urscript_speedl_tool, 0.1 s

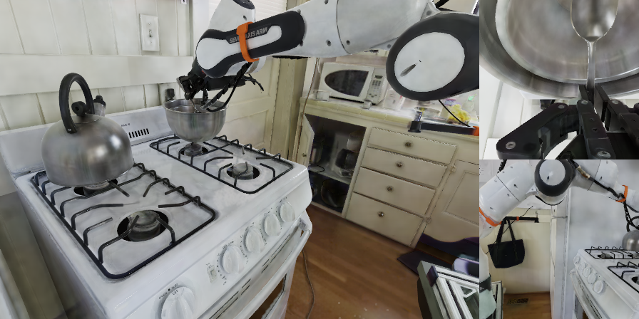R -162 161 837, -47 74 48, -70 2 -72, 11. Camera 330, 2 42 91, 100 -4 0

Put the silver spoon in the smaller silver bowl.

speedl(in_tool([0.035, 0.002, 0.046, 0.00, 0.00, 0.00]), a=5)
rq_move(254)
